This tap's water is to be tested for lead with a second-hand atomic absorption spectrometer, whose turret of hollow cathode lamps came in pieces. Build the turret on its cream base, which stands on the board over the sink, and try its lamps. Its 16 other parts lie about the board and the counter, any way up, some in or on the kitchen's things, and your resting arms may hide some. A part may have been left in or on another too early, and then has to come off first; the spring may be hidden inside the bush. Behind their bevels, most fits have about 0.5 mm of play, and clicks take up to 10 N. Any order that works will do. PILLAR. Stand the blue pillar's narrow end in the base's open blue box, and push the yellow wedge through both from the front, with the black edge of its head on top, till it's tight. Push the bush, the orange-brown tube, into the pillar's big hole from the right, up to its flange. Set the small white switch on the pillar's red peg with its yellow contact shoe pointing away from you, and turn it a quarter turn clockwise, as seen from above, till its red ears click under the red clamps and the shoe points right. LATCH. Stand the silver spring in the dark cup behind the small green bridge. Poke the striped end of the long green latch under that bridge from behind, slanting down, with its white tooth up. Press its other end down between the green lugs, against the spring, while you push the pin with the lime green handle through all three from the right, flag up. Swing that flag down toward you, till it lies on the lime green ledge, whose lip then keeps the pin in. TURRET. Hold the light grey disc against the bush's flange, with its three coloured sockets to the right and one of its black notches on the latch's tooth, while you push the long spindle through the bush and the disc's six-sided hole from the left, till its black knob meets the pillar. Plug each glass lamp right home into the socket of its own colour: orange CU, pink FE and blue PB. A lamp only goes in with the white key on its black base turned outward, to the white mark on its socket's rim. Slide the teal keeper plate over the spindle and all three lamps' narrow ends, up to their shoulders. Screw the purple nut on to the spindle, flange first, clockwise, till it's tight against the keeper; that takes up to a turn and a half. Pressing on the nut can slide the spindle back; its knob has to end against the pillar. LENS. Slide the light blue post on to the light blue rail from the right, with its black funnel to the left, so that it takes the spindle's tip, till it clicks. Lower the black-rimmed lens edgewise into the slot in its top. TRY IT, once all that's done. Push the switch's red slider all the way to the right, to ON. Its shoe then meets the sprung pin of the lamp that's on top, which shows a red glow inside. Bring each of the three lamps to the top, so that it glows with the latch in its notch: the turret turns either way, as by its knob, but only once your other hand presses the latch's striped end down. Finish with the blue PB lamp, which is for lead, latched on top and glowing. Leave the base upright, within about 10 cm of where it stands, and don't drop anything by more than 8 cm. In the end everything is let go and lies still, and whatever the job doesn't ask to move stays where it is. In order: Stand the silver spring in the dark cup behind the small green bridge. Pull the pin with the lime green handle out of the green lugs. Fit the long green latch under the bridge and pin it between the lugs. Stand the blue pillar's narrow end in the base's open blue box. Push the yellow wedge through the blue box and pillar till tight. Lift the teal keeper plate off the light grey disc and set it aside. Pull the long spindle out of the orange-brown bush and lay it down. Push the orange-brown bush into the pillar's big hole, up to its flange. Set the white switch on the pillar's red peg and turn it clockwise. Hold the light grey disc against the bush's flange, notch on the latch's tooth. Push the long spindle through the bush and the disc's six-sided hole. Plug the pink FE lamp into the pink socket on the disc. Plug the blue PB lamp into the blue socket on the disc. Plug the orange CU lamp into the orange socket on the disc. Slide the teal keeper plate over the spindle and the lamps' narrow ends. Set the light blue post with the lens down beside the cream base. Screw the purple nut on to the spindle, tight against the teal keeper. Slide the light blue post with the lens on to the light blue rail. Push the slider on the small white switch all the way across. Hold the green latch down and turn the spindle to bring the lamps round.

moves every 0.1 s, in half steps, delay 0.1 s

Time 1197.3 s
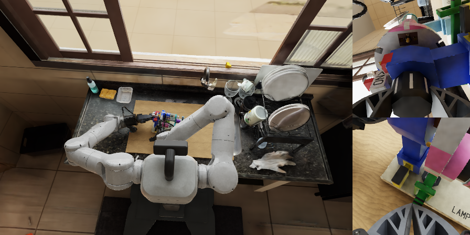C562 R476787374481582554594500533000e549689363 L465773397599491514505596527040e383732328

R498488504 L500500502506500500490
R500490504
R500490504 L500500502514502499490
R500492504 L500500502526502498490
